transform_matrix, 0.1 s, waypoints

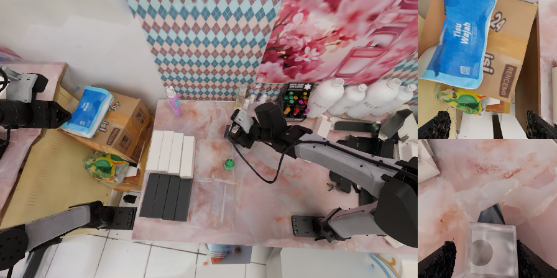R 333 -81 93, 34 63 -70, 87 -49 -2, 49. L 274 441 301, 46 0 -89, -1 -100 0, 59. Camera 50 -2 712, 37 3 -93, 4 -100 -2
right matrix: 0.356 0.871 0.340 0.333 0.601 -0.492 0.630 -0.081 0.716 -0.020 -0.698 0.093; gripper: 0.049
left matrix: 0.890 -0.014 0.457 0.274 -0.013 -1.000 -0.004 0.441 0.457 -0.003 -0.890 0.301; gripper: 0.059

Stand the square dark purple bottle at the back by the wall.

right matrix: 0.323 0.866 0.381 0.339 0.563 -0.499 0.659 -0.082 0.761 0.002 -0.649 0.118; gripper: 0.040
left matrix: 0.889 -0.012 0.459 0.273 -0.014 -1.000 0.001 0.441 0.459 -0.007 -0.889 0.301; gripper: 0.060
